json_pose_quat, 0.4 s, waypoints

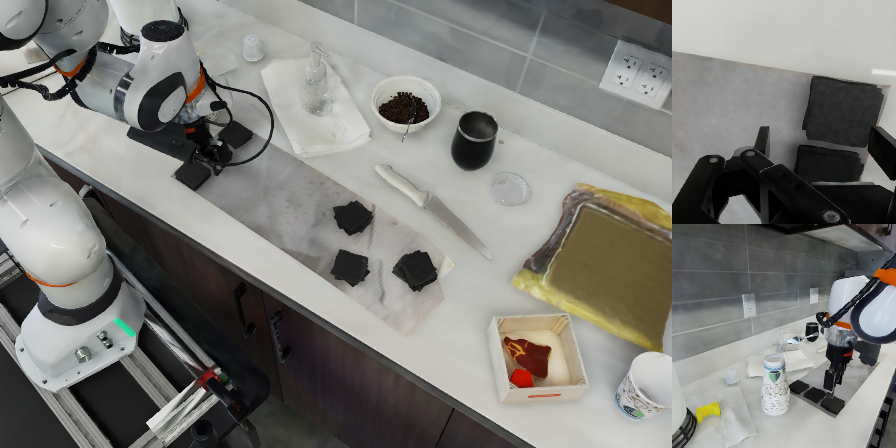R 326 128 45, 1 0 -100, -31 95 0, 75. Camera -50 -661 1043, 39 41 -82, 72 -69 0
{"arm": {"position": [0.326, 0.128, 0.045], "rotation": [0.006, -0.157, 0.988, -0.001], "gripper": 0.075}}

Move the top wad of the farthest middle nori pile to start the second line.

{"arm": {"position": [0.397, -0.012, 0.058], "rotation": [0.001, -0.426, 0.905, -0.002]}}
